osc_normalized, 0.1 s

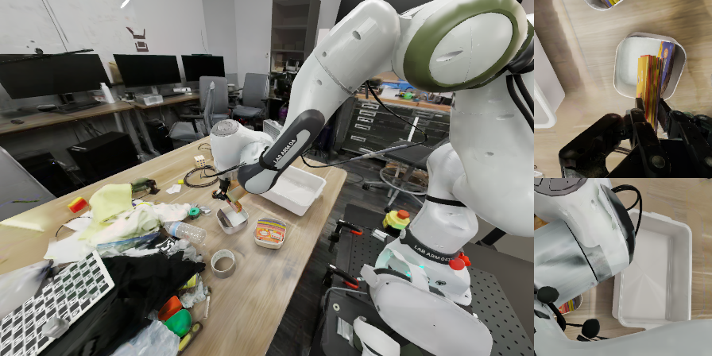R 643 106 171, 22 -20 -96, 31 94 -13, 17. Camera 276 507 657, 37 -72 -59, -87 -48 3

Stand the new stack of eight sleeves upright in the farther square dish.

[-0.003, 0.000, -0.007, 0.000, 0.000, 0.000, 1.00]
